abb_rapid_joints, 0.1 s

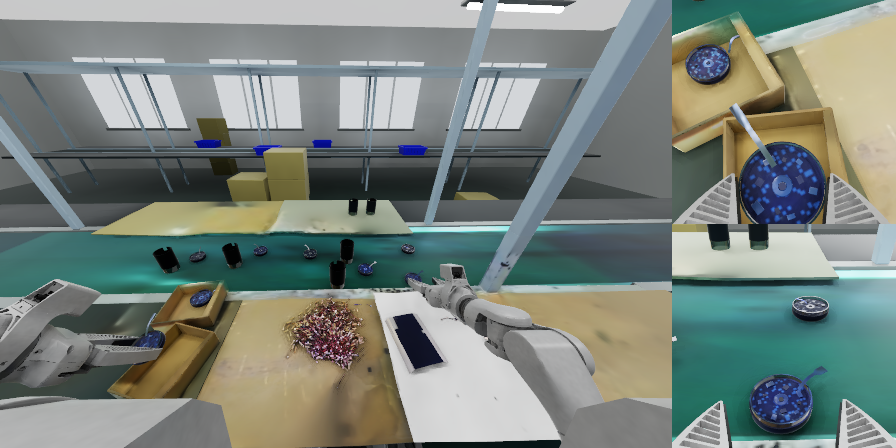R joints -96 -11 12 -140 16 -56 1, 379 -294 46, 86 3 -52, 3 -100 0, 82. L joints 148 38 -86 -145 -52 66 -41, 102 451 132, 46 -16 -87, -32 -95 0, 64. Base. Camera -121 26 573, 87 0 -50, 0 -100 0
T_ROB_R: MoveAbsJ [-96.3,-11.3,12.3,-140.3,16.3,-56.1,1.2], vmax, fine, tool0;
T_ROB_R: g_MoveTo 82.2;
T_ROB_L: MoveAbsJ [147.6,37.8,-85.8,-145.2,-52.0,65.8,-40.5], vmax, fine, tool0;
T_ROB_L: g_MoveTo 64.3;
Set_base [0.0,0.0,0.0];

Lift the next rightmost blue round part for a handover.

T_ROB_R: MoveAbsJ [-96.1,-11.3,12.1,-139.9,16.3,-56.1,1.2], vmax, fine, tool0;
T_ROB_R: g_MoveTo 87.8;
T_ROB_L: MoveAbsJ [147.4,38.1,-85.1,-145.0,-52.0,66.1,-40.1], vmax, fine, tool0;
T_ROB_L: g_MoveTo 24.5;
Set_base [-0.2,-0.2,0.0];
